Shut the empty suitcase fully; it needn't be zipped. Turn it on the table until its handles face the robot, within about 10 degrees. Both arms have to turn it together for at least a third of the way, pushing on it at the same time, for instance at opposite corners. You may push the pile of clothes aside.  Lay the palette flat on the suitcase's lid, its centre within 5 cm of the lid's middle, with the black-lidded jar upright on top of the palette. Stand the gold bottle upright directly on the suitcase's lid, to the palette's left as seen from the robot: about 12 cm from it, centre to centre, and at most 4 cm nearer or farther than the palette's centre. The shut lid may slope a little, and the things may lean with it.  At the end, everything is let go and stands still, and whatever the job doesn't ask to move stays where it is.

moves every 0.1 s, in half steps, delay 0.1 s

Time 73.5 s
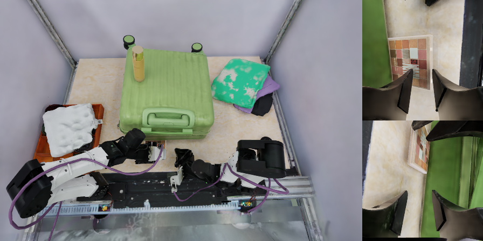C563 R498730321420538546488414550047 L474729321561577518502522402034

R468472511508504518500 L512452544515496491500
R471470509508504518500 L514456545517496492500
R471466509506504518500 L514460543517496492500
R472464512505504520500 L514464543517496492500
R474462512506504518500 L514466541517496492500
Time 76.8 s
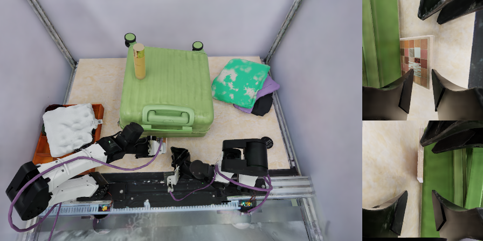C563 R494728322418530549495412546047 L474722326563574523504527404032

L504498501
hold
hold
L501504496
L501504496
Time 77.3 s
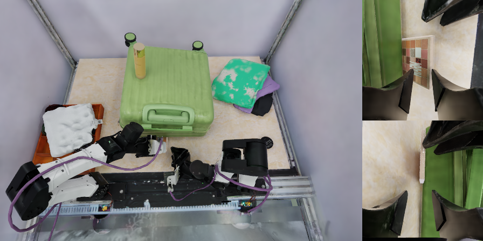C563 R494728322418530549495412546047 L475722327563573525505528404032

L501504496
L501504496
L501504496
L501504496
R498500501 L501504496
R497500503 L501504496
R494500509498498501504 L501504496
R491500512 L501504496
R487500519496496501500 L501504496
R481502518493494502500 L501504496
R477504517494492500500 L501504496
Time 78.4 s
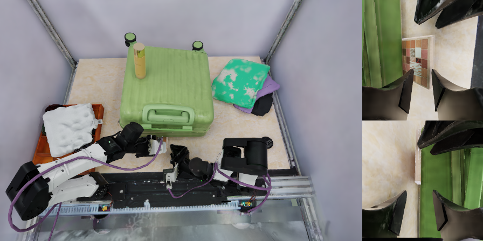C563 R492727325418529549498412547050 L475722327563573525505528404032

R474508514494492500500 L501504496
R473516510496492499500 L501504496
R471524507497494497500 L501504496
R473532508497494495494 L501504496
R471524509499496498494 L501504496
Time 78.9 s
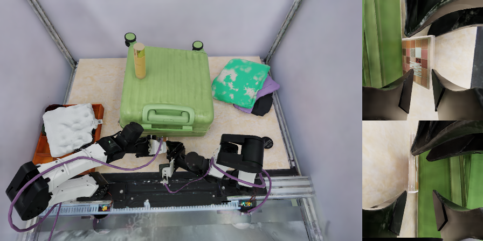C563 R487727329417529547498413549049 L475722327563573525505528404032

R472518512500496500492 L499504496
R475514510 L501504496
R482510506 L501504496
R486506505 L499504496
R491504502 L501504496
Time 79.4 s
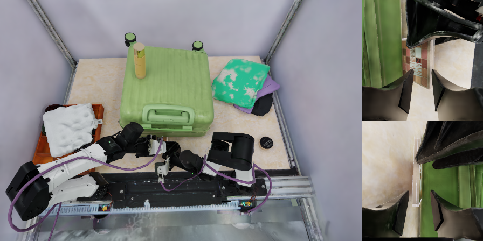C563 R483730331417530546496414550042 L475722327563573525505528404032

R494508500 L501504496
R496508501502498500460 L501504496
R496506501502498500460 L501504496
R496502501502498500473 L501504496
R494504499500498500491 L498508491
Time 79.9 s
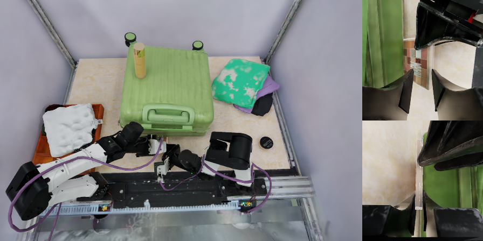C563 R482731332417530547497414550009 L475721328564573526505529405032

R495504497500496500491 L498508491
R495504497500496500491 L498508491
R494504499 L498508491
R495504497 L498508491
R495504497 L493506486
R495504495 L488504481494502500500
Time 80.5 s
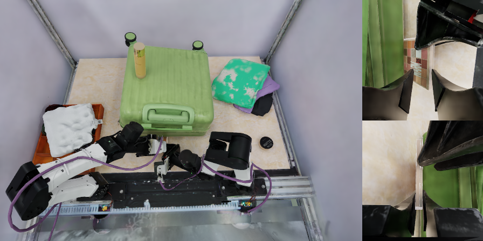C563 R482731332417529547498413550009 L475721328564573526506530405032

R497502489 L475498467494502500500
R498500485 L462494455491502502500
R505496472 L444500436481494501500
R510490461 L428522416466488506500
R515482442 L418544409453478507504
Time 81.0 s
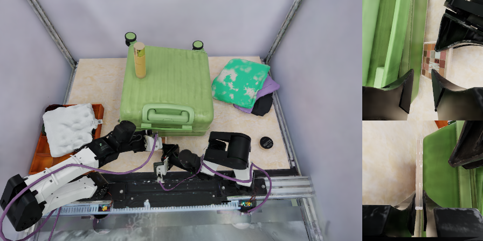C563 R481731330415529544496413550009 L473709333567561542514544411032

R522474437500506498491 L412560408445470507500
R534466440500512500491 L411570410439464505507
R542466449500516498491 L411574410437462505505
R545434470500518498491 L415574411435460502507
R546404489501520496491 L419572412436460500500
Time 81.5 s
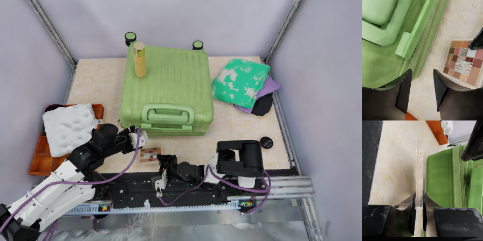C563 R478724315412529538493414550009 L460702332560556557540541418039

R548372506501520496491 L423564415436460498506
R541360510501520494491 L428556418439460495500
R535366509501516488491 L438554418442464494506
R536380505501514482491 L448554419444470492500
R540394506501512478491 L467558419446482493500
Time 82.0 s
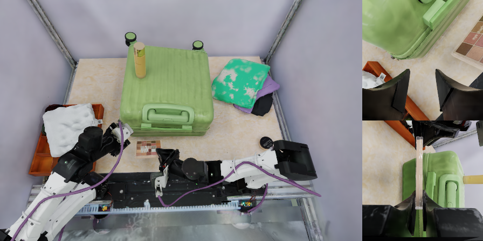C563 R480692313411521541502413550009 L445699330545556569566531432047

R542392506501512478491 L478562422448490495500
R546404524502514482491 L497566423450500496500
R547412543501516486491 L507566423452506494500
R555446578501518490491 L512564427454510495500
R559466608501518494491 L512560429456510495500
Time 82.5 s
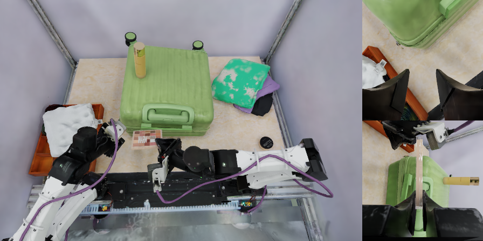C563 R482668314413525542499414550009 L440699329538559571574526439048

R561490633502518499491 L513560431458510496500
R558494640503512503491 L513560431458510496500
R548494638506508510491 L512558435460510496500
R540494636507504512491 L511552441464512497500
R526496634509500515491 L509546449469512498500
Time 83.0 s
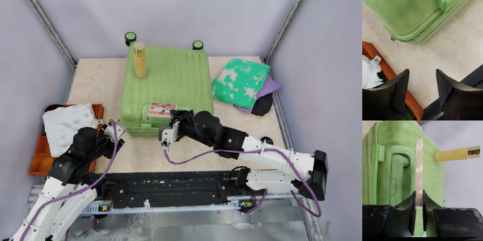C563 R495668344421528555506415553009 L440701327539562568575521438048

R518500634509498515491 L507540456475510502500
R513496629509496515491 L500532467481506503500
R508480624513496516491 L498526477486502505500
R504470608515498516491 L495520486491502504500
R502472598515498514491 L495514495
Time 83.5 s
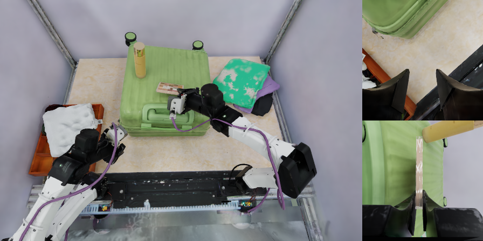C563 R500674372422526557512417555009 L441705321542569559573513433048

R503472577514500512491 L496510499
R504472567514500510491 L498506501
R507472547513502507491 L497502505
R506472534513502505491 L497498505
R506470518511502505491 L497498505
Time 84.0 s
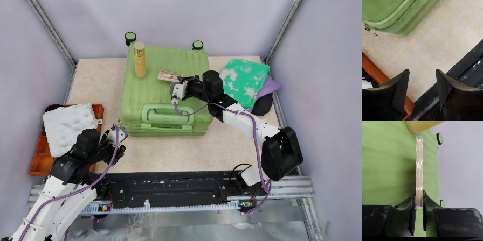C563 R500675386420522556515417554009 L441706320543571557572511432048

R505470512511504505491 L499496506
R506470508512504503491 L499498504
R506470508512506503491 L501496504
R506470508512506503491 L499498504
R508470508512506503491 L499496504
R508472508512506503491 L501496504
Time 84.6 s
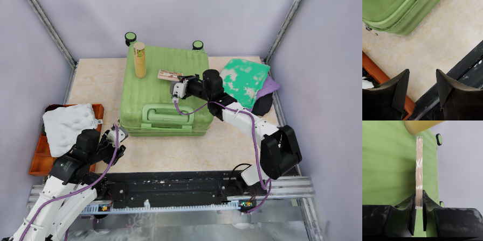C563 R500674387420522556515417554009 L441706320542571557572512432049

R508476508510506502491 L501496502
R507480506508504502491
R505486503
R504490501
R504492499
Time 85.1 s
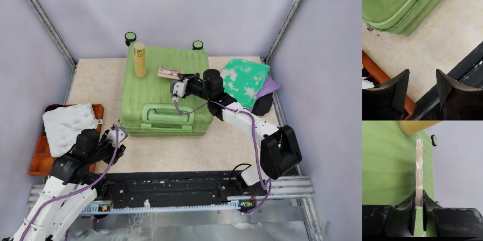C563 R500672388420518557517415550009 L441706321542570557572512432049

R504492499
R502494499
R502496499
hold
R500504498
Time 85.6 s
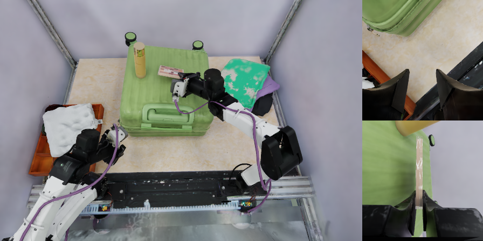C563 R501671388420517558517415549009 L441706321542570557572513432049

R499504498
R499504498
R500504498
R500504498
R500504498
R500504500
R500506500
R500506500
R498508500
R498510500
R496516501
R495522503
R493526502498502500491
R491532504
R491540504
R490548506
R489554503492500498491
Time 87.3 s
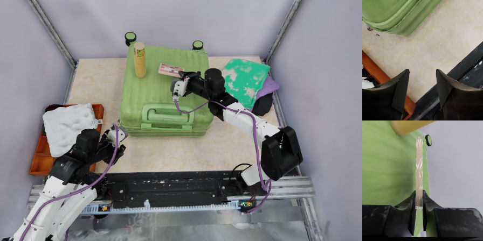C563 R501669389421515559519414547009 L441706321542570557572512432049

R489562501491500496491
R490558499491500496514
R490554498491500496500
R490550498491498496500
R490554498491498496491
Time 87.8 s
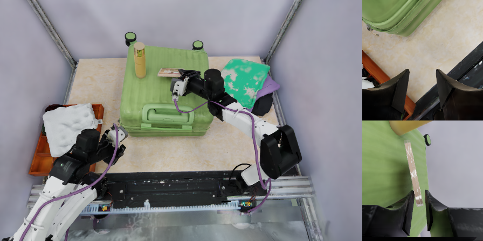C563 R501669390421514560520413546022 L441706321542570557572512432049

R491554496491498496490
R491554496489498495492
R491550496489498495500
R491532496492498498500
R495516495
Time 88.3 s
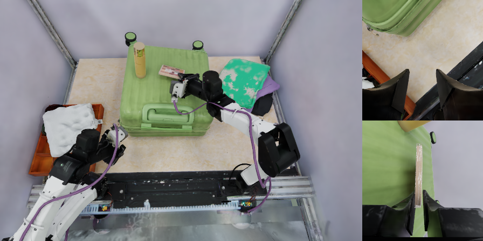C563 R500675390421517559518414549013 L441706321542570557572512432049

R497508495497498495500
R499504498496498491500
R497504497495494480507
R497506497491490469507
R494506499489488460511
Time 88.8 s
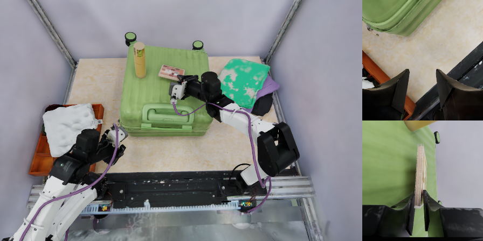C563 R500677389421521558514415550017 L441706321542570557572512432049

R496502499490488458507
R498510493488486456510
R501516490487486453507
R503518488487486451510
R505518487487486451506
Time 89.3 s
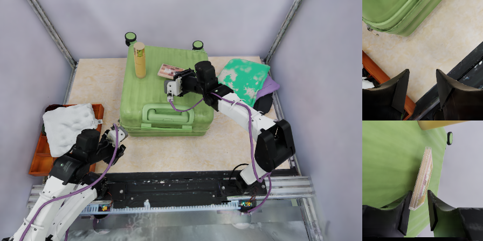C563 R498677390424540552493416554032 L441706321542570557572512432049

R506516485489486452510
R508516485487486453506
R510516484487484453510
R512514484487484453506
R516514479488486456509
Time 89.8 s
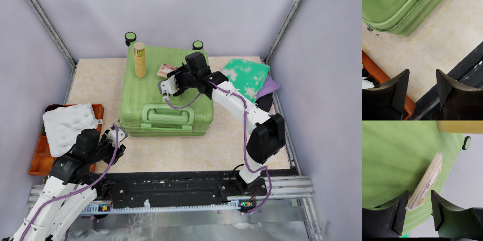C563 R497678390433560544469424557045 L441706321542570557572512432049

R518514476488488458505
R526512469489490468500
R533508469491492477500
R539504469493496486500
R538496470496496491500
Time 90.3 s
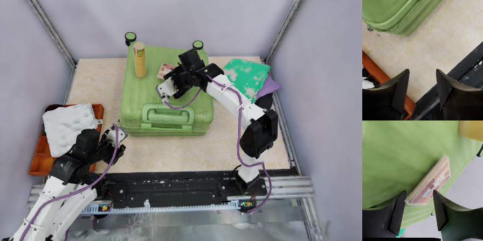C563 R498681388442572538453433557051 L441706321542570557572512432049

R544498466496498493500
R549498463496498493500
R551498459495500495500
R553498460
R555498462
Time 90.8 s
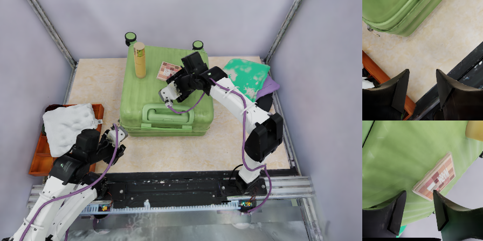C563 R501681384443574537451434557051 L441706321542570558572512432049

R552498464
R540496471
R533494475
R523490483
R520492486
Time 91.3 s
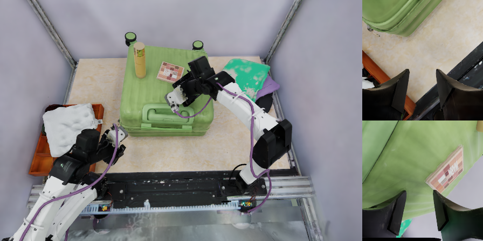C563 R507682380444575537451435558051 L441706321542570558572512432049

R516492487
R516492487
R516492487
R516492487
R514494487
R510500486
R505506487
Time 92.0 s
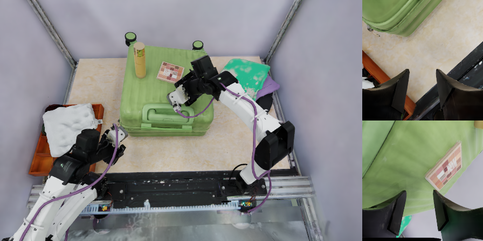C563 R509680379444574538451434557051 L441706321542570558572512432049

R502510492
R501508496
R500504500
hold
hold
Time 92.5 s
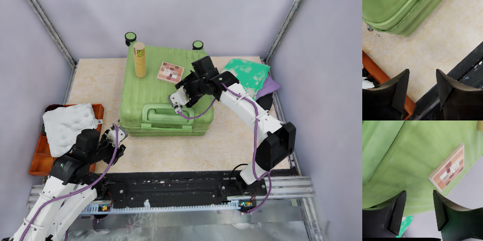C563 R509681378444575535450435558051 L441706321542570558572512432049

R499502504
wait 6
R506496500
R514490495
R533474484
R550458471
R573448455501508504500
R584442443499518510500
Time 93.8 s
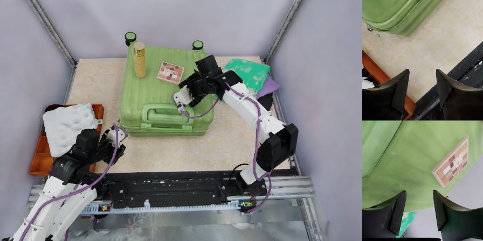C563 R514680377445576536451436559051 L441706321542570558572512432049

R588464436496536517507
R586492437490552524507
R586516443484568531509
R587516456485578533505
R589506467491584535507
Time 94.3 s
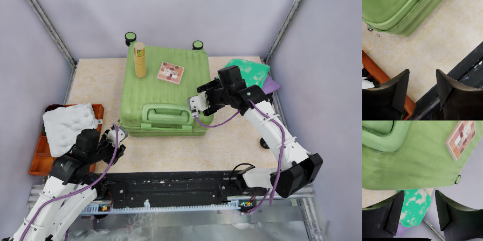C563 R531676365447572546473435571060 L441706321542570558572512432049

R590502471493588535505
R592502470493590537508
R596506471493592537505
R597508469493592537508
R597510467493590537505
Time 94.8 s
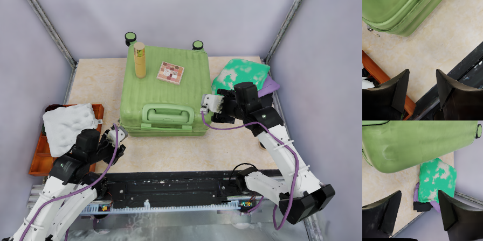C563 R548679356462567564522439577070 L441706321542570558572512432049

R596512464491590537508
R599516461489590536505
R598528456489590534507
R598538455489588534500
R596550454491586535505
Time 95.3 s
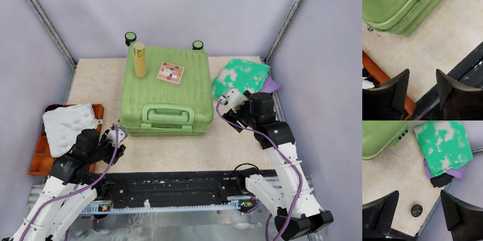C563 R565681350484564575568452555080 L441706321542570558572512432049

R596554456493586535500
R592564461499584535500
R589574467501582535500
R587584472510580533500
R584582484517580531500
